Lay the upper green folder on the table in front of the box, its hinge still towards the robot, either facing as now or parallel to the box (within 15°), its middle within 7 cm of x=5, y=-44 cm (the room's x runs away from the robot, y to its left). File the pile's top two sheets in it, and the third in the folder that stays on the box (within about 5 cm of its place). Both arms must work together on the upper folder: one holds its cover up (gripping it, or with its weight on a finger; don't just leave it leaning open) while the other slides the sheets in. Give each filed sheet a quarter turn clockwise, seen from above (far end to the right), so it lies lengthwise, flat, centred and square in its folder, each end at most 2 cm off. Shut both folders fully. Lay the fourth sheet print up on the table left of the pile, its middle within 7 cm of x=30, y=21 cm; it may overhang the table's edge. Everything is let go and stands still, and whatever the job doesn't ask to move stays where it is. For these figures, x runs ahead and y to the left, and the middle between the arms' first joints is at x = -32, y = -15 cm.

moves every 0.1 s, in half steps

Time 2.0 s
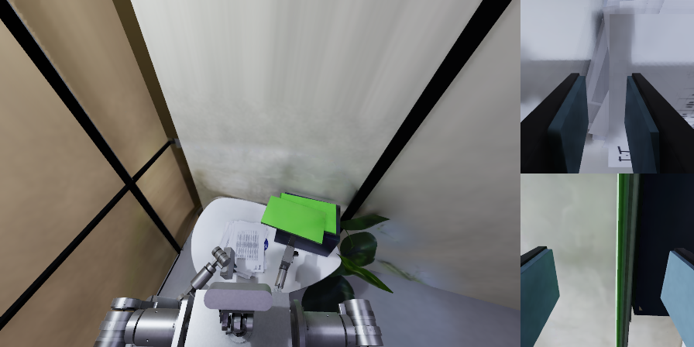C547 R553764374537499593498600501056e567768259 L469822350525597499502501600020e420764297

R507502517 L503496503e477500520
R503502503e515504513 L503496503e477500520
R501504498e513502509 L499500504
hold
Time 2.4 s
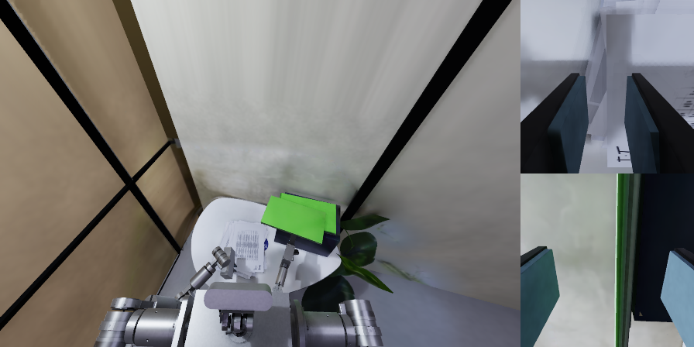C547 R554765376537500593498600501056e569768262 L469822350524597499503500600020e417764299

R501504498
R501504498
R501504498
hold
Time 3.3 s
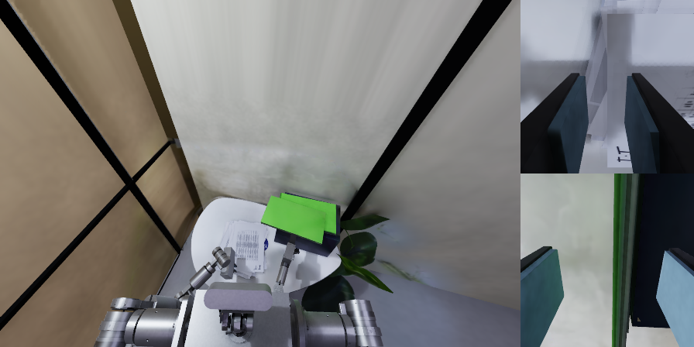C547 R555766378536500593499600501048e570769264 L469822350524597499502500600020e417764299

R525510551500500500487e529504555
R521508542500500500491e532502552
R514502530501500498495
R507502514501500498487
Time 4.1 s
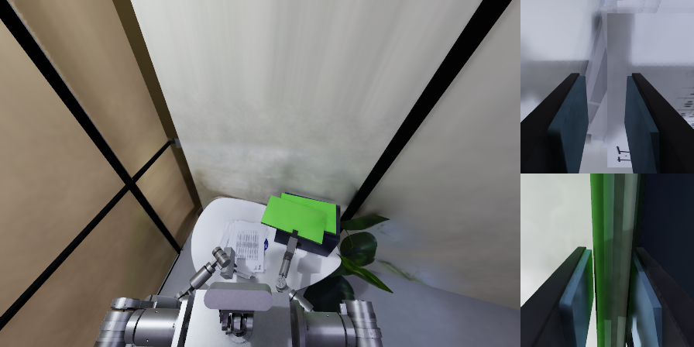C547 R559768386536500593500600500017e575769272 L469822350524597499502500600020e417764299

R500500500500500500490
R500500500500500500494
R500500500500500500494
R500500500500500500494
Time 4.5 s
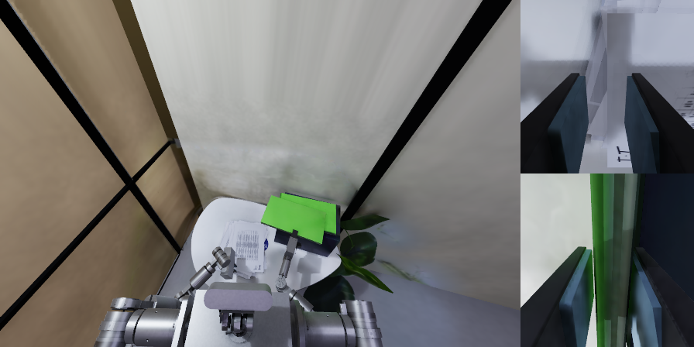C547 R559768386536500593500600500017e575769272 L469822350524597499502500600020e417764299

R500500500500500500504
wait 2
R500492500
R500484500
R503472481
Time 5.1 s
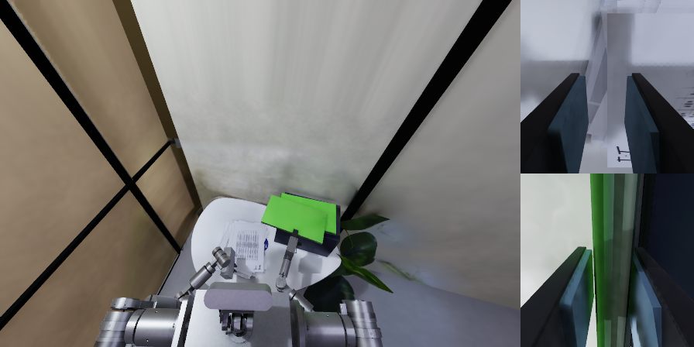C547 R559765386537500593500600500017e575769271 L469822350524597499502500600020e417764299

R505462464500498500500
R513478427500494500500e545504441
R519496395500492500500e565502416
R521504384498492499500
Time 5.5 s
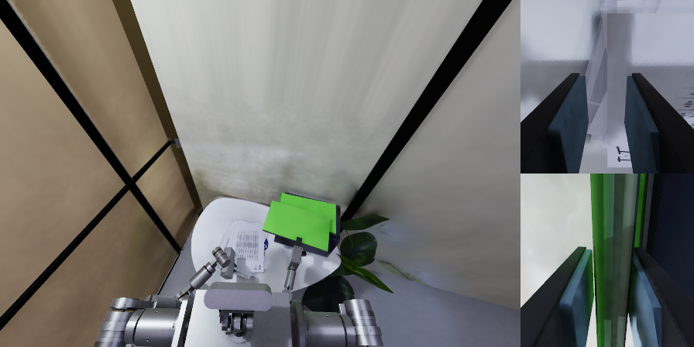C547 R562761369533499595500600501017e583769257 L469822350524597499502500600020e417764299

R519504384500492500500
R520506385500492500500
R521508384497492500500
R520516385497490500500
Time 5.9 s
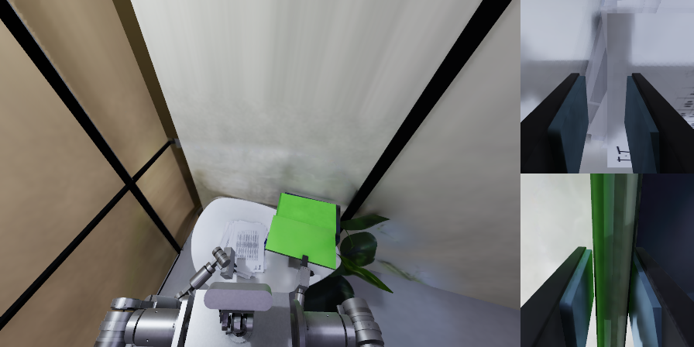C547 R566762345527499596499600501017e596763238 L469822350524597499502500600020e417764299

R519526387497490500500
R519548395496492499500
R519564405493492499500
R515586431493494499500
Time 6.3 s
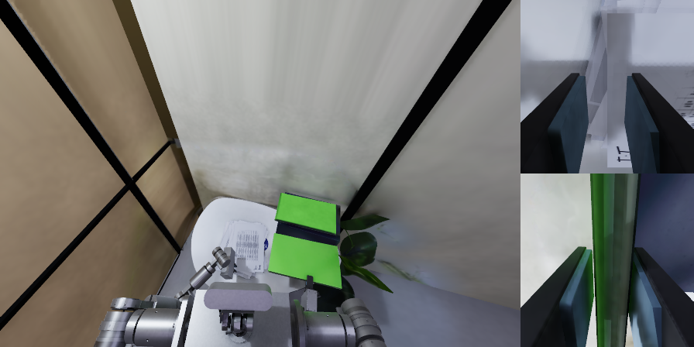C547 R570773324522503598499600498017e608756227 L469822350524597499502500600020e417764299

R511604454493496499500
R506612481492498501500
R504614501492500501500
R502614510493500502500
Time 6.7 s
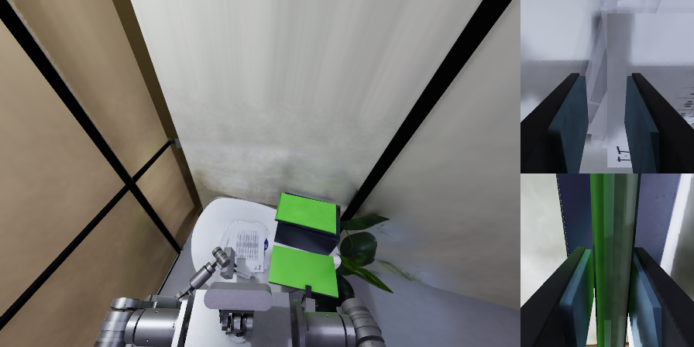C547 R572797320520509598498600491017e606758230 L469822350524597499502500600020e417764299

R502614513493500502500
R501606514494500500500
R500596513494500500500
R500578513
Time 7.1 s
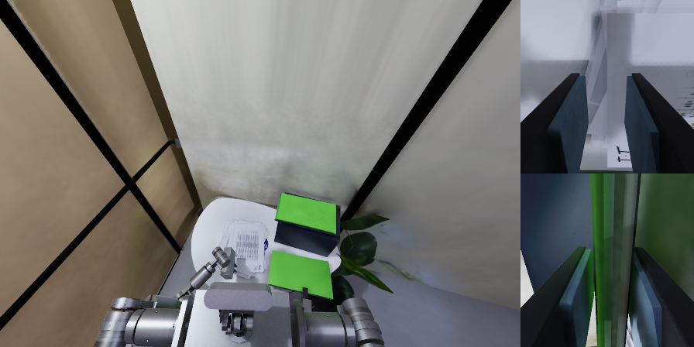C547 R572820322520514597497599487017e598763238 L469822350524597499502500600020e417764299

R500562513
R499540510
R499522507
R499510502
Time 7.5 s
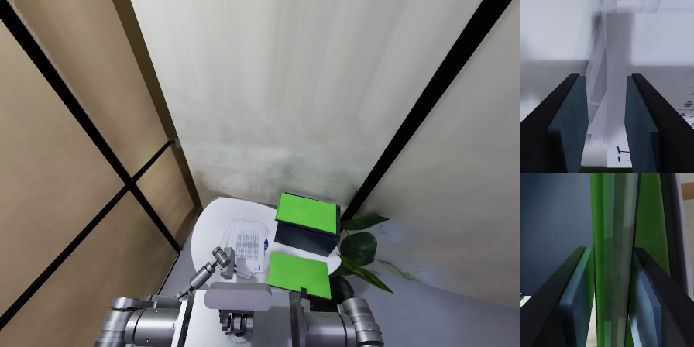C547 R573828324520514597497599486017e592766243 L469822350524597499502500600020e417764299

hold
hold
hold
hold
R500500500500500500523
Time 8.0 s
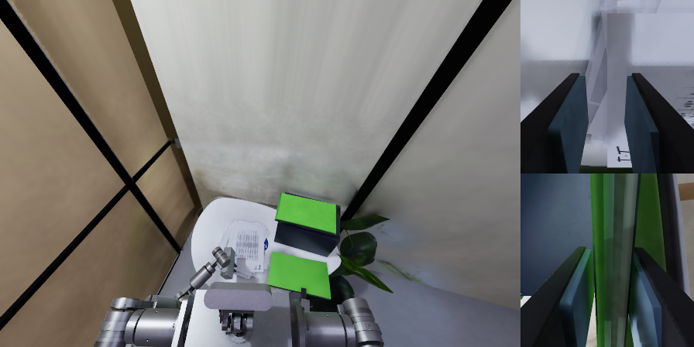C547 R572828324520514597497599486022e592766243 L469822350524597499502500600020e417764299

R500500500500500500523
R500500500500500500512
hold
hold
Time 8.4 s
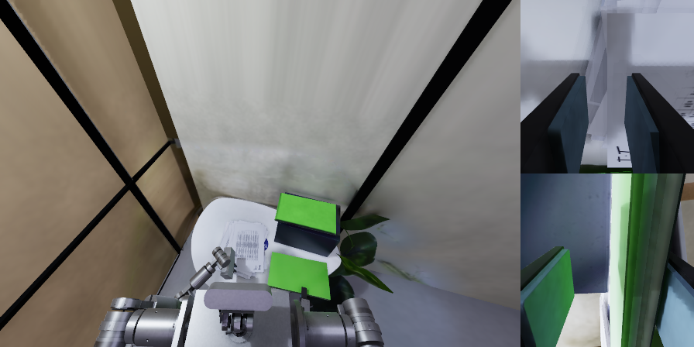C547 R572828324520514597497599486039e592766243 L469822350524597499502500600020e417764299

hold
R500502500492500501500
R500504497482500503500
R500506484468500507500 Le475500520
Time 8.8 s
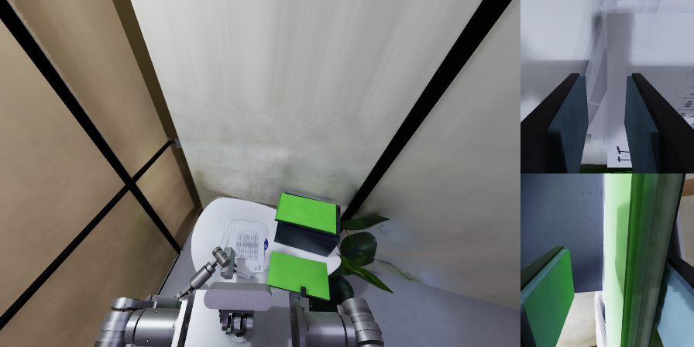C547 R571828323519524595495597477039e596764240 L469822350524597499502500600020e416764299

R498508475457500510500 Le465498528
R501492459457496510500 L495500503
R506476447459490507500
R536464473459512496476
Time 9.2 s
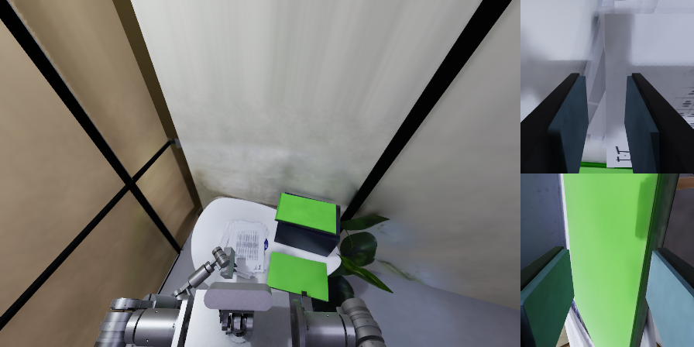C547 R573826316517554583492584447033e604757228 L469822350524597500503500600020e413764302

R561456506459536483476 Le465494531
R559466527459556486489 Le464494532
R558482537457568489500 L494500500
R553488543457570497500
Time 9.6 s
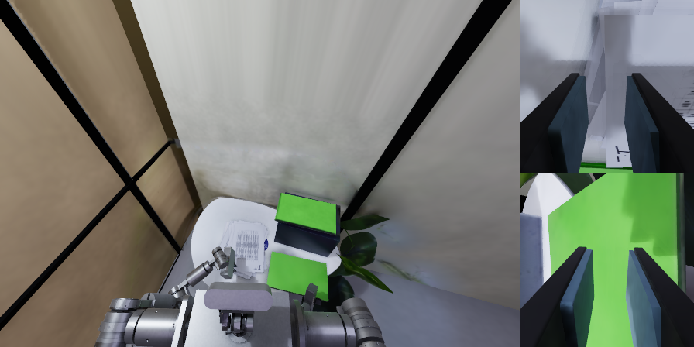C547 R588821320552572545474564428017e582762234 L469822350524597500503500600020e409764305

R550490546462572504500
R549496548467574514500
R549500550472574520500e486520700
R553502551478572531500e529506686 Le488496514
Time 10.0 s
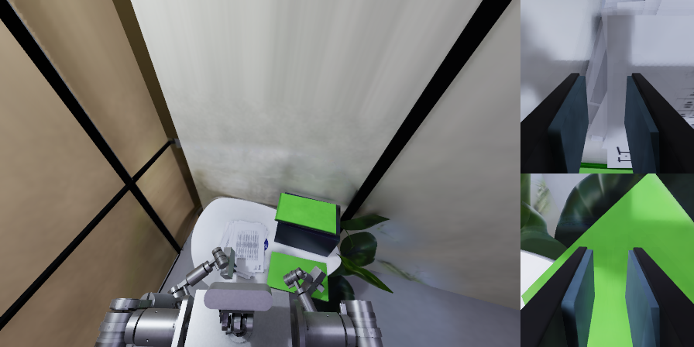C547 R598821327553585494430539441016e570768270 L469822350524597499502500600020e409764305

R558498555486570538500 Le490496512
R555500550493566547500
R553500549501562554500
R553500546507558559500
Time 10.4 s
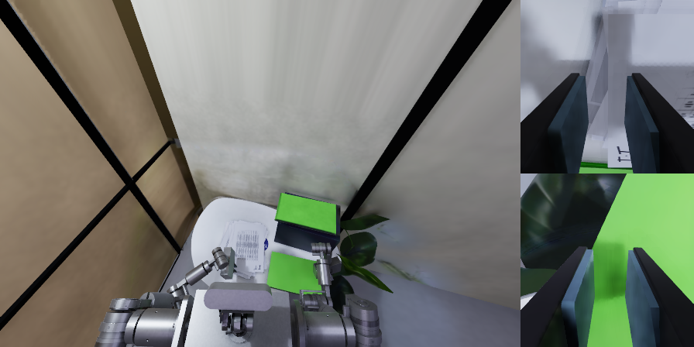C547 R609822337509596473402504481016e583765297 L469822350524597499502500600020e408763306

R550500546514556563500
R550500543523550562500 L504502501498500509500
R551498542530544563500 L509502502498500517500
R548508536533540560500 L520502504501500530500
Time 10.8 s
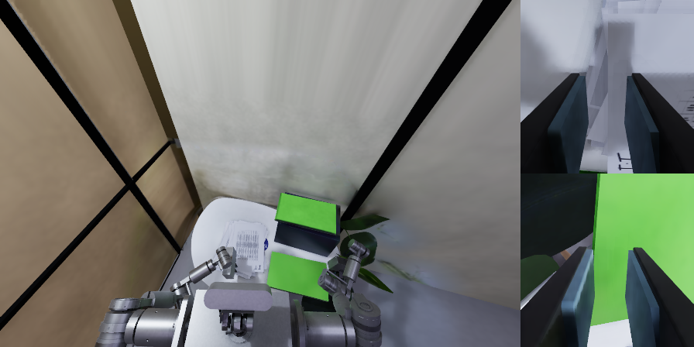C547 R618823346456590496410457511016e604759305 L470823350514599498502501600020e413760309

R545516534532538557500 L527504505502500541500
R528522516518522534500 L527498505502500531500
R515524505505508510500 L519496503503500521500e545456534
R502516501 L507500501501500511500
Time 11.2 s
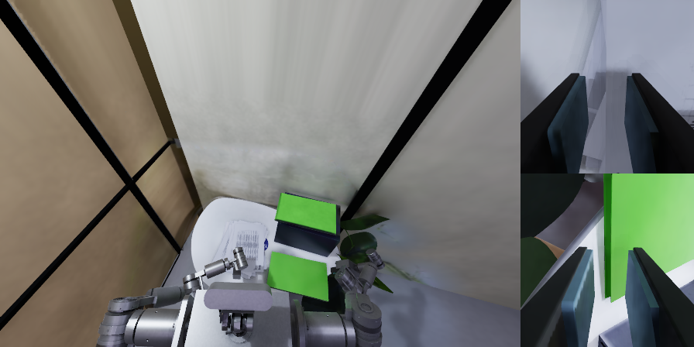C547 R622828349439578512423438516016e618755304 L474823350494600499501501600020e426752315

L500498506
hold
hold
hold
R489512506 L499512502
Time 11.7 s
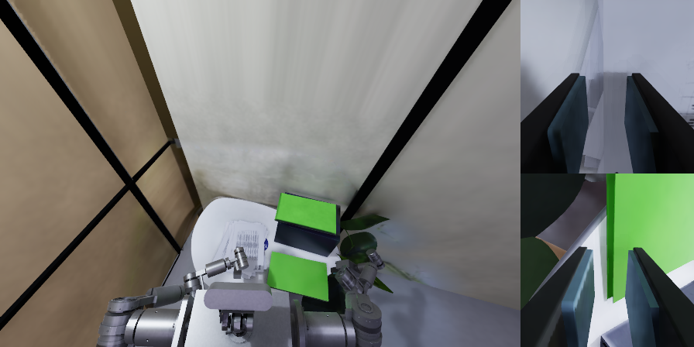C547 R623829349439579513423438516016e618755304 L474823351493600500502501600020e426751316

R480524511500504500500 L497524503
R482526508 L496532502
R485526505 L496538499
R493514502 L497528500
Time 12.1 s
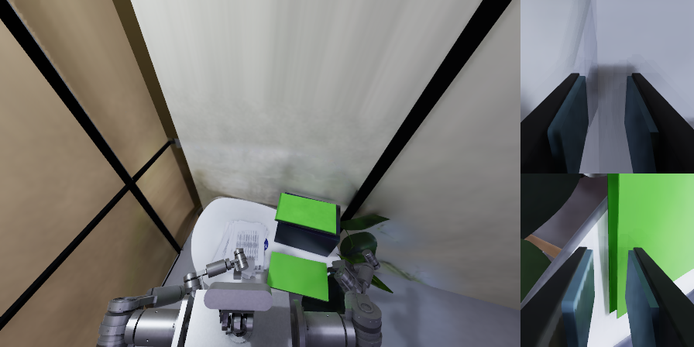C547 R619834351439578514424438518016e617755304 L473830351493600500501501600020e426751316

L497518500
L499508502
hold
hold
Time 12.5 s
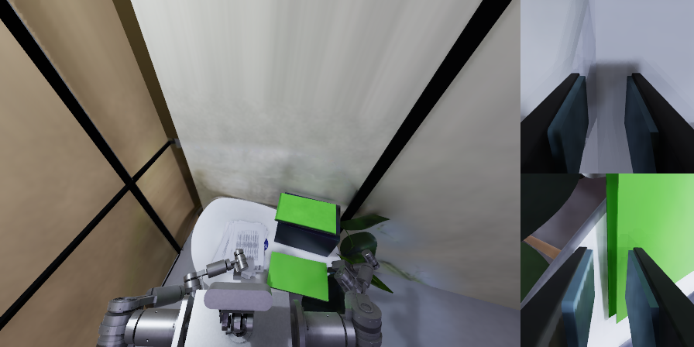C547 R619834351439578513424438518016e617755304 L473832351493600500501500600020e426751316

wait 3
R500502500
R499506502
R499506502
R500504500
R500504500
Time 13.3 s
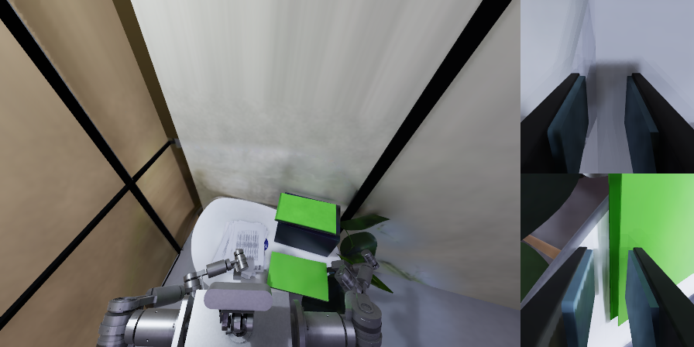C547 R619835351439578513424438517016e617755305 L473832351493600500501500600020e426751316

R500504500
R500500500
hold
hold
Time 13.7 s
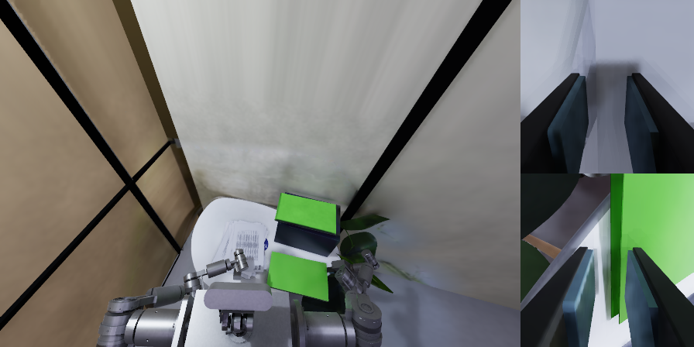C547 R619835351439578514424438517016e618755304 L473832351493600500501500600020e426751316

hold
R493500483500500506500 L500500500500500500495
R489500467502500510500 L500500500500500500495
R487500457504500514500 L500500500500500500494
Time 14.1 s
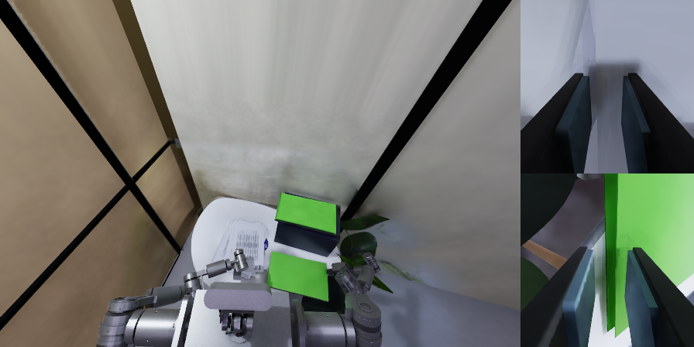C547 R617835348435575515427434516016e617756302 L473832351493600500501500600015e426751316

R484500452503500515500 L500500500500500500494
R481500467501502511500 L500500500500500500495
R480502483 L500500500500500500495
R480502493 L498500499500500500495
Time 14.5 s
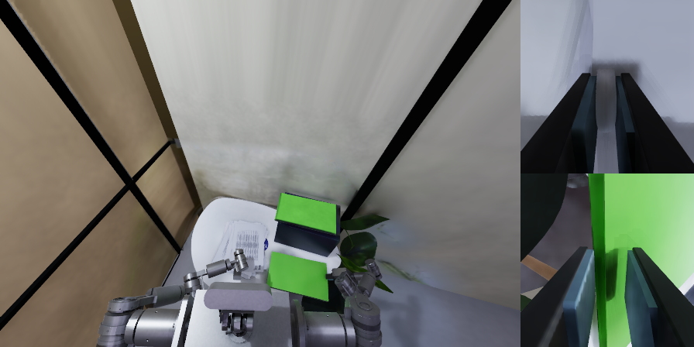C547 R614835342431571516431429516016e616759297 L473832351493600500501500600009e426751316

R481502497 L500500500500500500495
R492500501500498500495 L501500498500500500495
R497500500500498500495 L500500500500500500495
R500500500500500500500 L500500500500500500507
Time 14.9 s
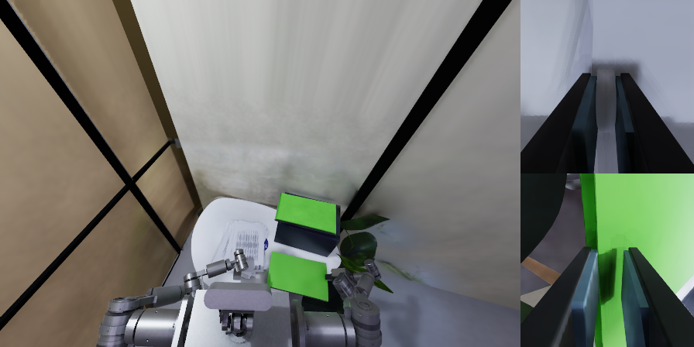C547 R613835341431571515431430516012e614760297 L473832351493600500502500600009e426751316

R500500500500500500500
hold
hold
hold
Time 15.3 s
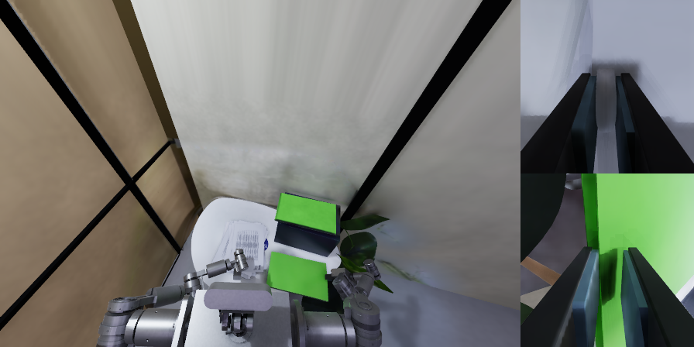C547 R613835341431571516431430516011e614760297 L473832351493600500502500600009e426751316

hold
R500498500500500500495
R500498500500500500495
R500500500500500500495
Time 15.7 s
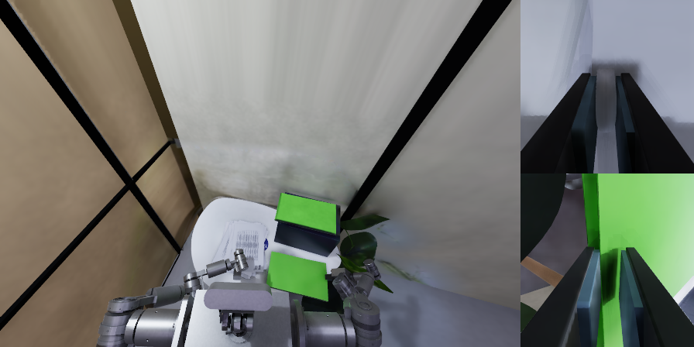C547 R613835341431571516431430516009e614760297 L473832351493600500502500600009e426751316

R499500502500500500495
R500498500500500500495
R500498500500500500507
hold
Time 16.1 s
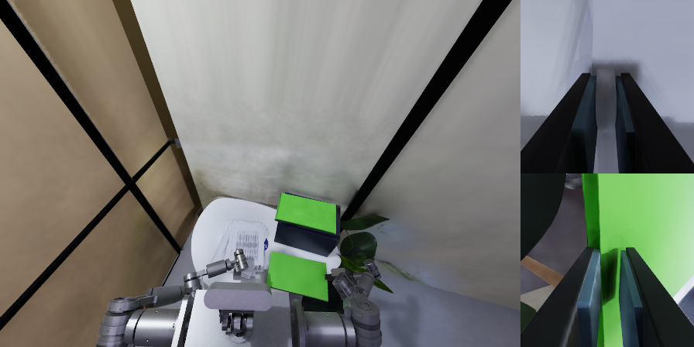C547 R613834341431571516431430516009e614760297 L473832351493600500502500600009e426751316

hold
R498496499504500498504 L500492500500500500490
R498490499507500498500 L500484500
R498484499515500497500 L479476503501512498492
